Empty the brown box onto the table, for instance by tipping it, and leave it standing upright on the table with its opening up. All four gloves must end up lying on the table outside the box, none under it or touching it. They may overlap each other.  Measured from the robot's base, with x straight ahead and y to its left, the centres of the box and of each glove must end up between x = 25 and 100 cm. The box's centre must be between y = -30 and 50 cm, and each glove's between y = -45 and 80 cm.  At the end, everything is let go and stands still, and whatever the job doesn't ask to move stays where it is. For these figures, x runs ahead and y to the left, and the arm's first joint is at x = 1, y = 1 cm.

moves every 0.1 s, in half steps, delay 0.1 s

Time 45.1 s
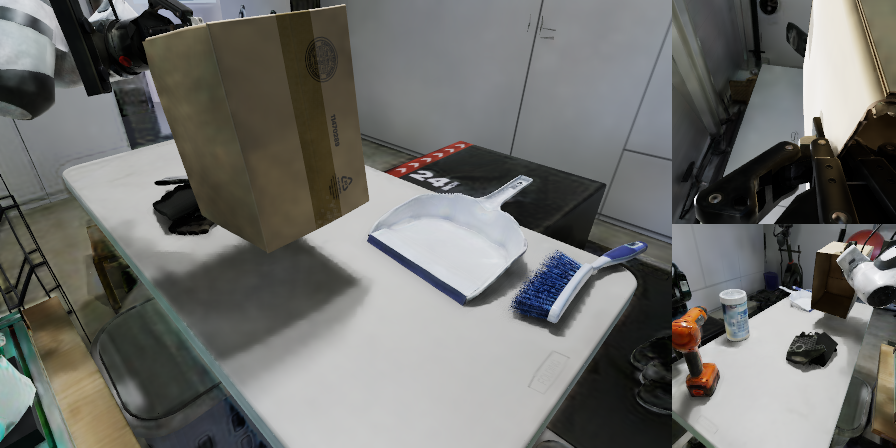C533 R454519405596486475512599490004e313488341

R548488452525504528496
R539490461522504525496
R541492456524506526496
R544496453527506527496
R537496462524504524496
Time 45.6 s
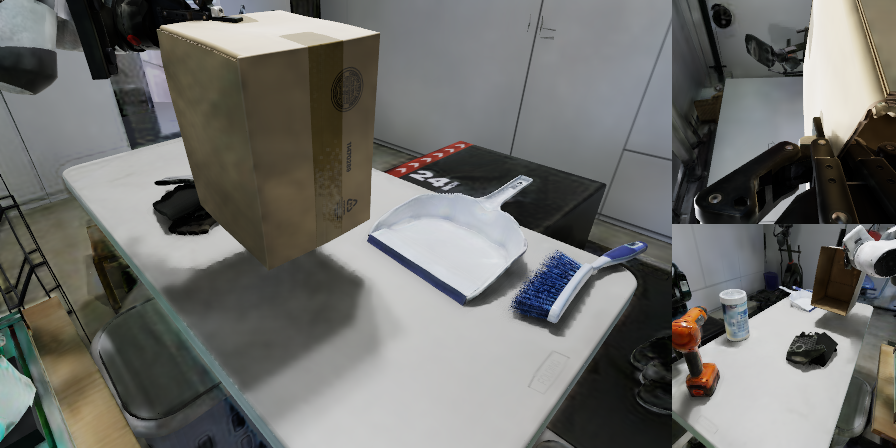C533 R464517395596504471497600506004e317484336

R542496458526504526496
R545496455529504529496
R536494466524504524496
R541494463528504525496
R545496462531504526496
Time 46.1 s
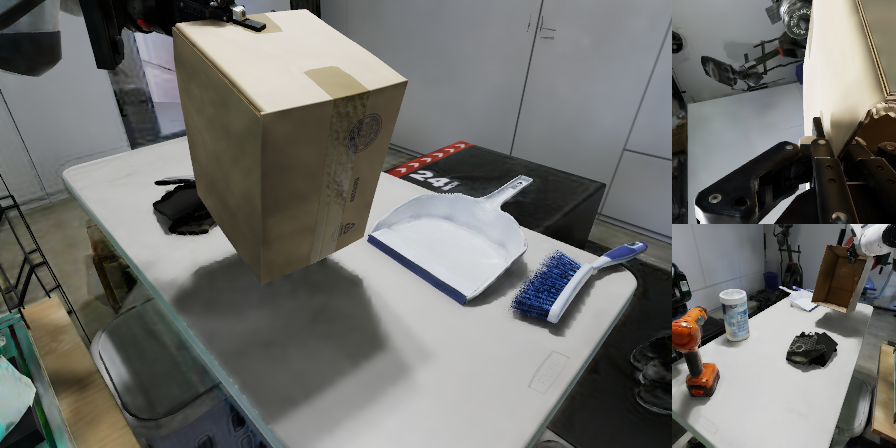C533 R473519383592525470482595525004e322480332

R538492472525502522496
R543494468528502523496
R548496465533502526496
R539492476527502519496
R543496470529502521496
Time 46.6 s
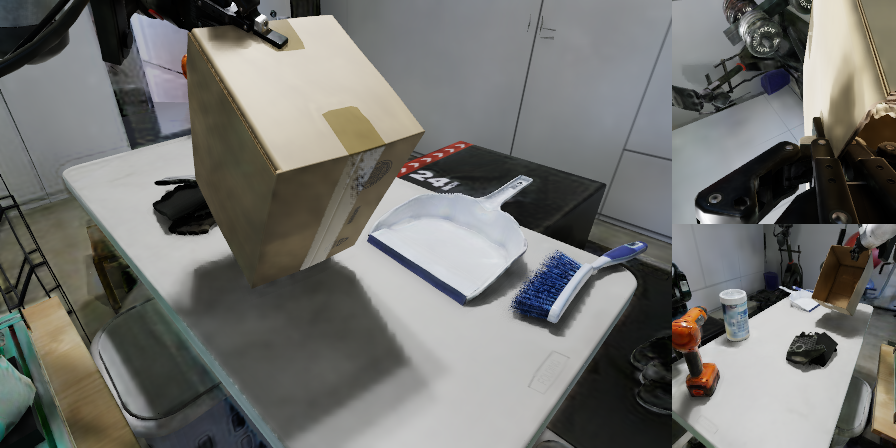C533 R480522373586542473471586541004e327477329

R546502465534502523496
R537496478529500519496
R542502473531500520496
R543508470536500523496
R536502481528500517496
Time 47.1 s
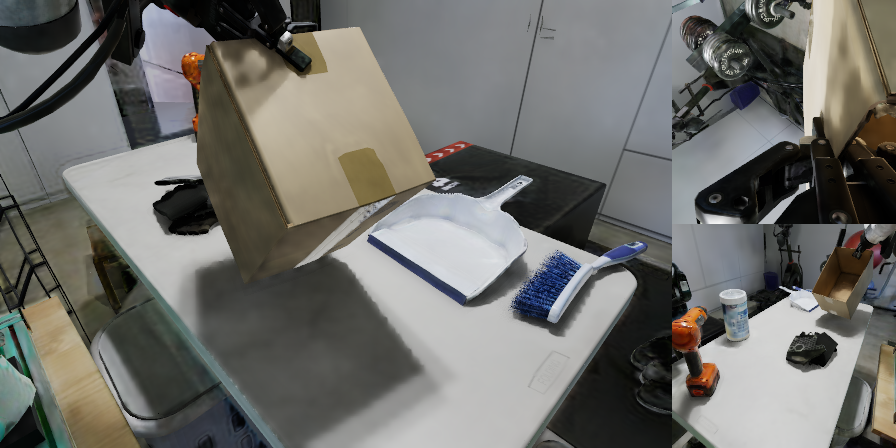C533 R487527364579558479462573557004e333474325

R539508476530500518496
R541518475535500519496
R535510483529498514496
R538518480532498516496
R539526478534498517496
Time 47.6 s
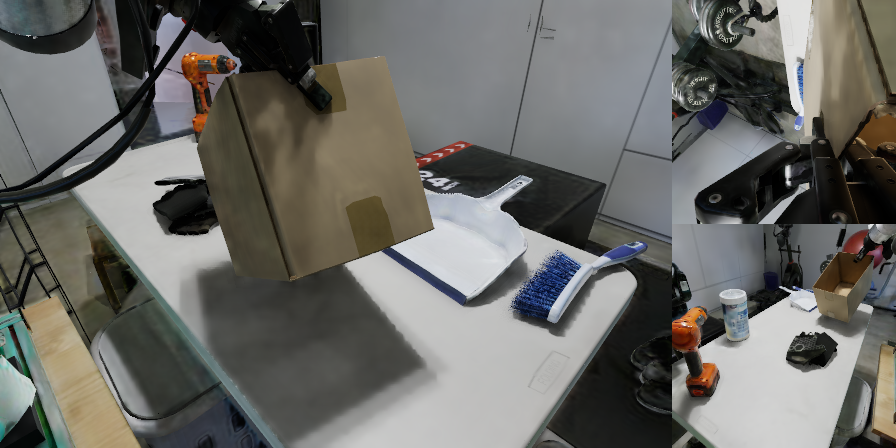C533 R492535356570571489455555570004e341472320

R535516485529498514496
R537524483531498514496
R537532483536498514496
R534524488531498512496
R535534485533498513496
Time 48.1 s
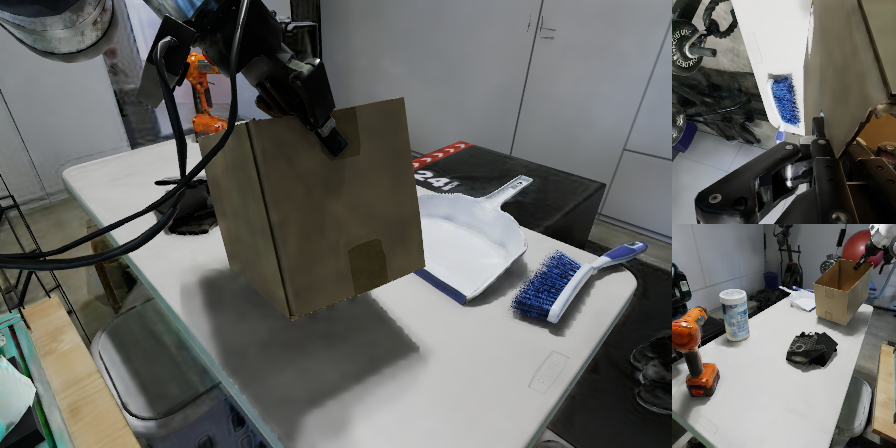C533 R495546350560580503450534579004e349470314

R534540488536498514496
R533532490533498511496
R534538490533498511496
R536542489533500513496
R535538492531500512496
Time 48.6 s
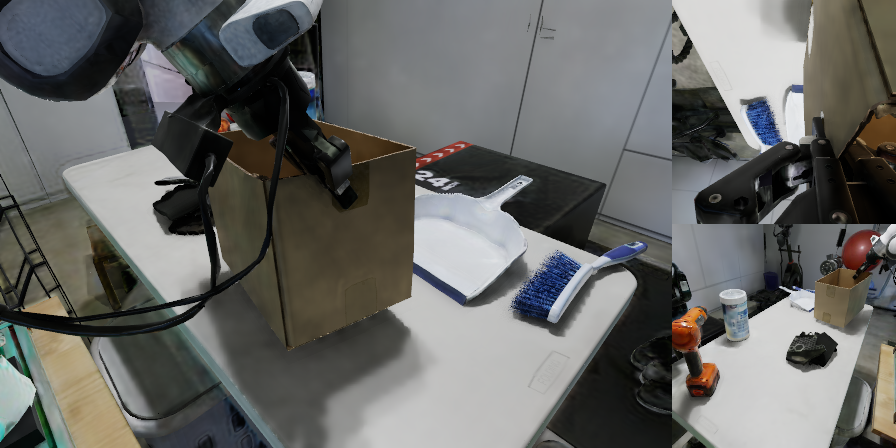C533 R497559346549585519447512584004e358470308

R534524494522500504496
R532510501514500498496
R527500507508500493496
R525498507507500494496
R521496506505500494496
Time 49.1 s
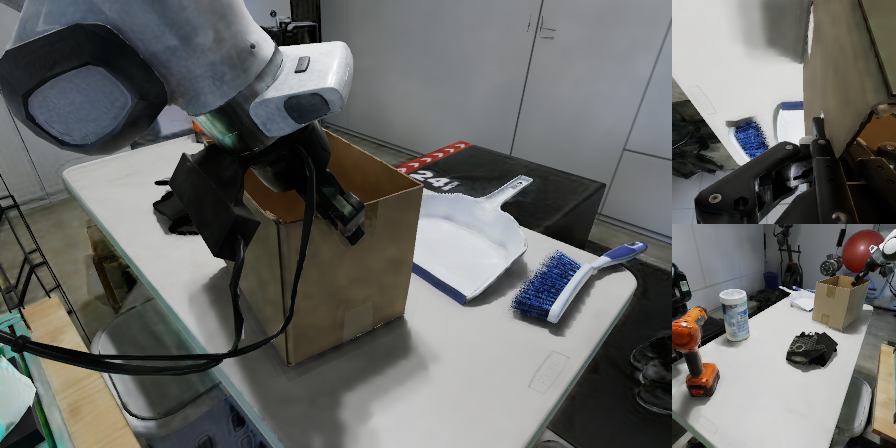C533 R499569345544586527447501585004e366471305

R518496503505500494496
R515496502505500494496
R513498502
R513498502
R511500503
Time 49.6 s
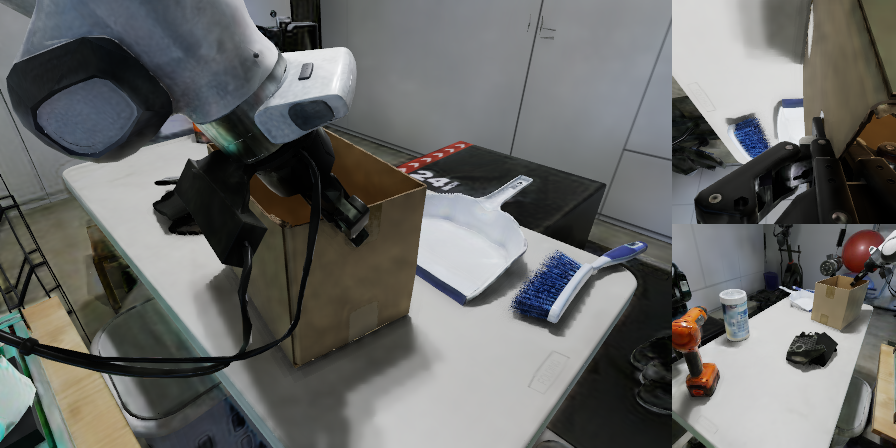C533 R501569345545585528446500584004e368471305

R511498501503500497526
R509498502501500498526
R509498502501500498524
R511492503503500497516
R511488501503500497507
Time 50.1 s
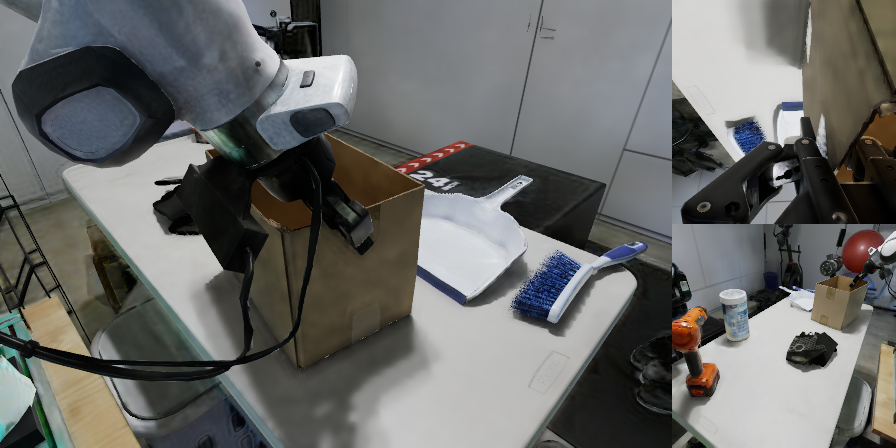C533 R501571345545585528446500584027e369471305

R509488502
R508488500
R506490500
R504492501
R500496500
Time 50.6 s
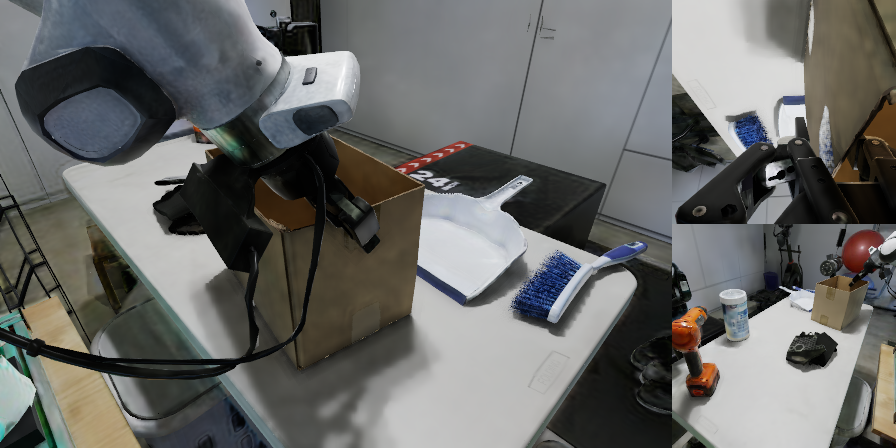C533 R502569345546584529446500584031e369470305

hold
hold
R493486498500500500520
R488472495500500500520
R473432487500500500538
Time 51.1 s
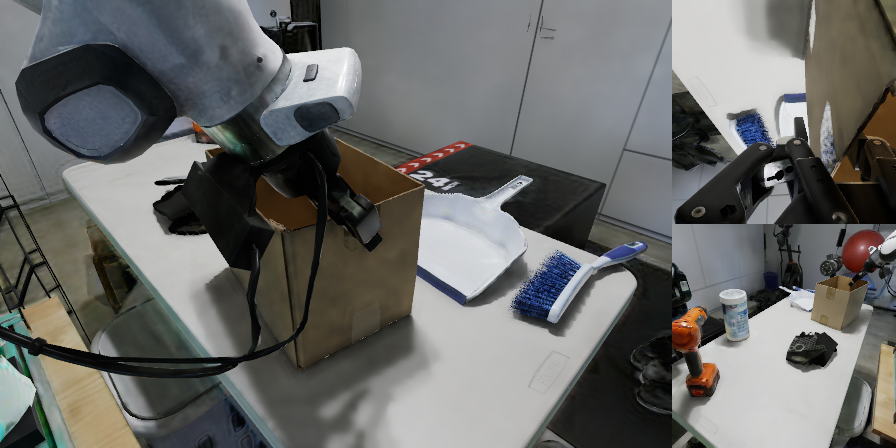C533 R502569345546584529446500584037e368471305

R458396477501500502529
R446366466501502502538
R438350460500504500530
R448390467500504500521
R462438478500504500513
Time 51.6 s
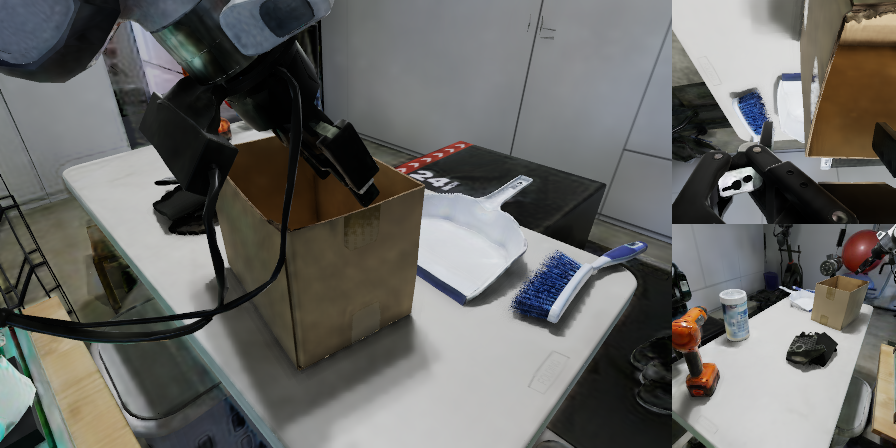C533 R497549342546583530445500583079e356473302

R475482487499504502500
R483504493495506506500
R488512493493506504500
R489510493493506504500
R491508492495506504500
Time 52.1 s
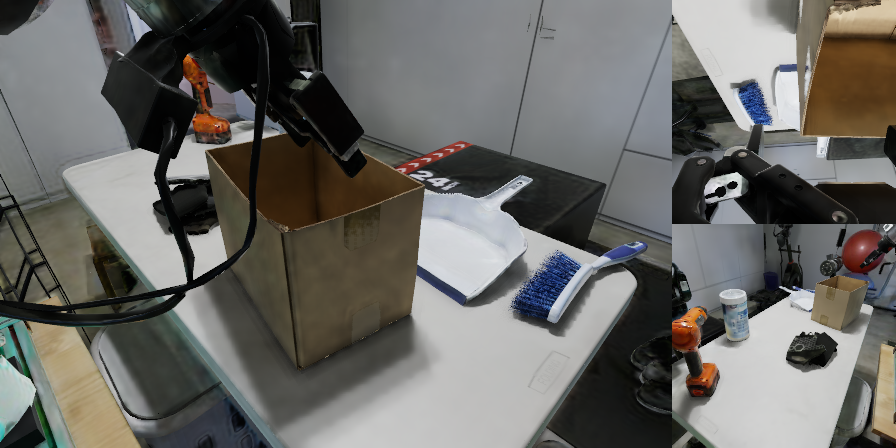C533 R494543341546583531445500583088e349475299

R494506493
R496504495
R497502497
hold
hold
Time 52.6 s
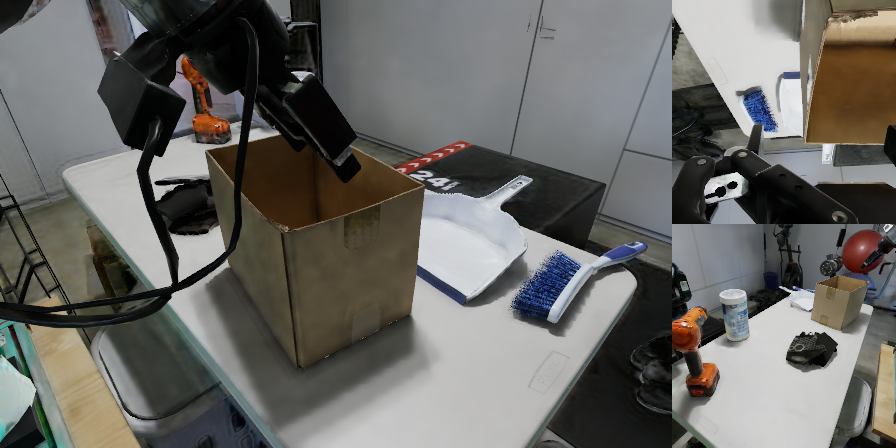C533 R493544340546584529447500585088e348475299

hold
hold
hold
hold
hold
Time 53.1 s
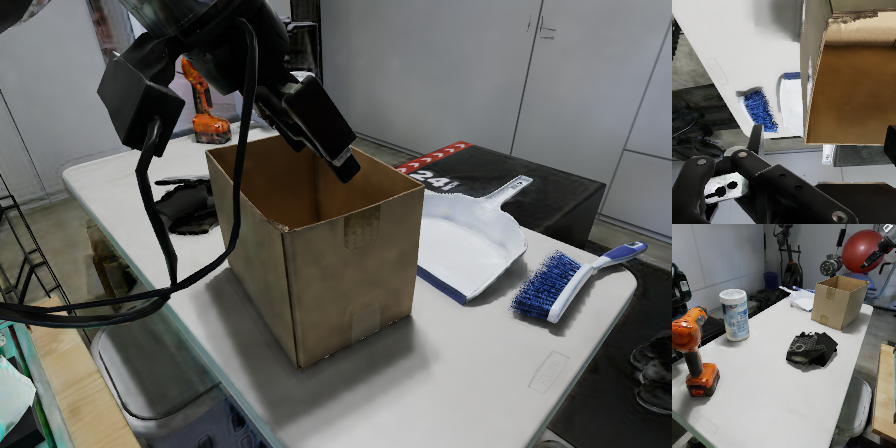C533 R493544340546584528447500585088e348475300

hold
hold
hold
hold
hold
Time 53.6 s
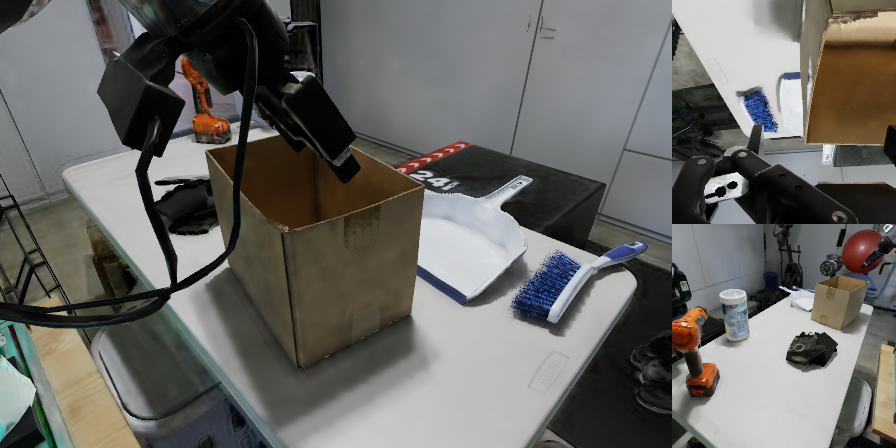C533 R493544340546584528447500585088e348475300

hold
hold
hold
hold
hold
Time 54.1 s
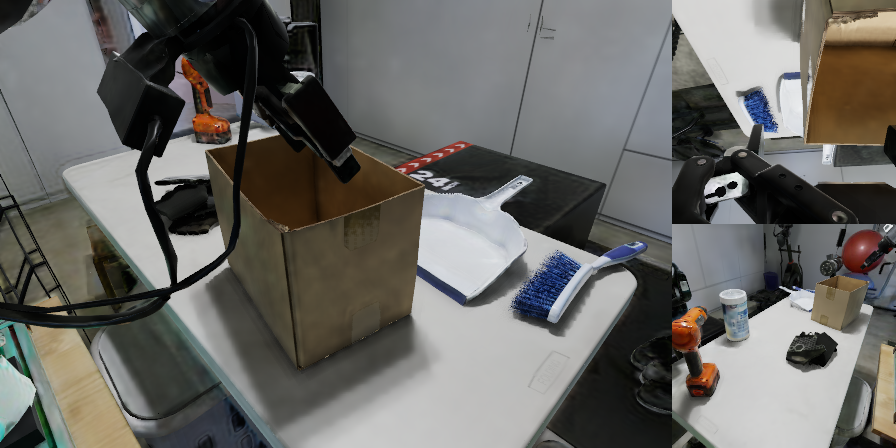C533 R493544340546584528447500585088e348475300

done
